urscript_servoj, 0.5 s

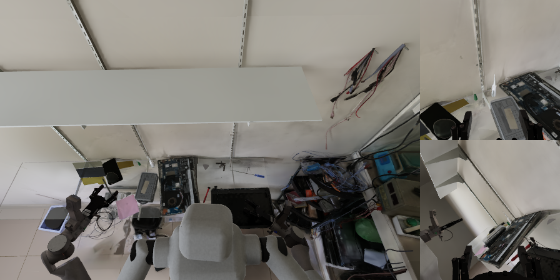R joints -72 38 31 -127 77 0 66, 208 -193 135, 51 82 25, 73 -27 -63, 69. L joints 63 28 -93 -126 -64 34 -60, 256 441 253, 89 -38 -24, -39 -92 1, 70. Camera -98 -10 1182, 55 -1 -83, -2 -100 0
servoj([-1.2642, 0.6563, 0.5346, -2.2158, 1.3435, -0.0018, 1.1480]) # right
rq_move(3) # right
servoj([1.0934, 0.4867, -1.6154, -2.1932, -1.1188, 0.5857, -1.0414]) # left
rq_move(0) # left

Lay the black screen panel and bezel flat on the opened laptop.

servoj([-1.3030, 0.5234, 0.3451, -2.2146, 1.3376, -0.0931, 1.1948]) # right
rq_move(1) # right
